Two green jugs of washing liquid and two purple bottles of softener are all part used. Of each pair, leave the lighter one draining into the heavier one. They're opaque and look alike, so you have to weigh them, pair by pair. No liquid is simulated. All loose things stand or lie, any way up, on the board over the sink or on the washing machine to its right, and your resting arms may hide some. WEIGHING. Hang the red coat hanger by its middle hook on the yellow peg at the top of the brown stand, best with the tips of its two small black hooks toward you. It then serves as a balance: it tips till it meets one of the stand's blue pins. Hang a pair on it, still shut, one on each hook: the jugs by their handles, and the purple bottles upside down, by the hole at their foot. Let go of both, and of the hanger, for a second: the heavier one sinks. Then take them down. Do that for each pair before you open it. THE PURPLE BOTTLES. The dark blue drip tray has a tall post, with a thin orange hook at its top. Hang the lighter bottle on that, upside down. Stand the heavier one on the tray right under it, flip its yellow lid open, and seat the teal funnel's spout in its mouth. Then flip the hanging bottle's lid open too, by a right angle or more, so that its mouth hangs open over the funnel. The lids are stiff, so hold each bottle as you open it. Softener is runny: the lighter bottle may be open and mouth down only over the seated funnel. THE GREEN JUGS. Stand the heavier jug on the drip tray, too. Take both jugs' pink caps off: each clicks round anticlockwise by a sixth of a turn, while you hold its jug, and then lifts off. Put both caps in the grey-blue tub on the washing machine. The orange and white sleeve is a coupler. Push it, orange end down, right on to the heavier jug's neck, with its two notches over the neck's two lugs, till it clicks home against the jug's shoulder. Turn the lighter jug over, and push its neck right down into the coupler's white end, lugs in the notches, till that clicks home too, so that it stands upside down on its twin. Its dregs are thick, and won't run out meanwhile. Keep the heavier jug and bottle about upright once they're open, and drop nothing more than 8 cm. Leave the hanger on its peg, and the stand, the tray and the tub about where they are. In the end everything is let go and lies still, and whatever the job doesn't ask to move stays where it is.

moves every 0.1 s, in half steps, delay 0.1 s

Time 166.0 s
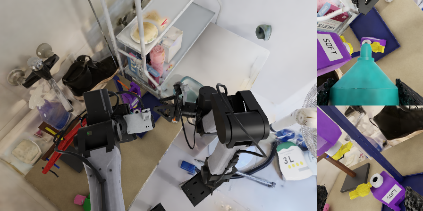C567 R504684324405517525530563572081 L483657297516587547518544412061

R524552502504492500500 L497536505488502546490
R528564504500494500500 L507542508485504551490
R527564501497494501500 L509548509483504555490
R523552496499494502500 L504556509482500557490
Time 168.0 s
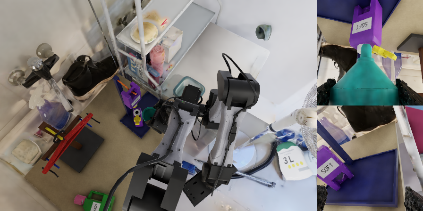C567 R518708335408520533539549578081 L496683311442575532457506410061

R495516463480492512500 L448506533497500514490
R493514462477492513500 L461506524497500514490
R493512459477492513500 L462508523497500514490
R492512461477492513500 L464508519495500513490
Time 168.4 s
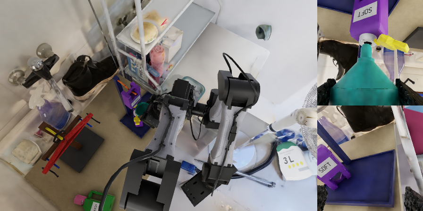C567 R519709335408520533539547579081 L490683315441574533457505410061

R492512461477492513500 L462508520496498511490
R493512464477494513500 L466508516496496511490
R496508470479496509500 L473510512496498511490
R496506477484498505500 L475512512496498511490
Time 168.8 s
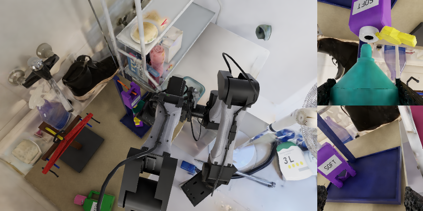C567 R518710332406518530535553578081 L486683318441574532457505410061

R498502487489500503500 L471512511496498511490
R500500496 L468512512496496511490
L467510514497496510490
R500498504 L474510511497496510490
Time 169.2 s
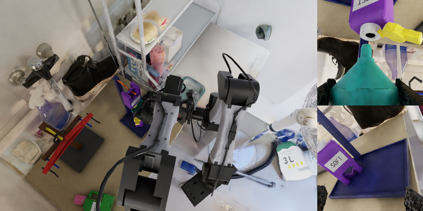C567 R518711330406518528533558575081 L484683319440573532457505410061

R500498504 L478510506497498510490
R500498504 L484512505495498509490
R500498504 L485512503495498509490
R500498504 L484512500495496509490
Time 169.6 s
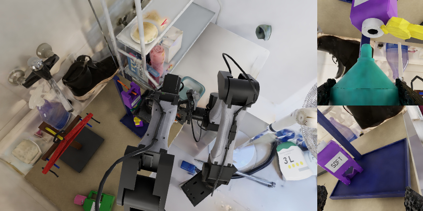C567 R518711330406518528533559574081 L484683320440573533457505410061

R500498504 L484512500495496509490
L487510499495496509490
L488504498498498508490
L492498498
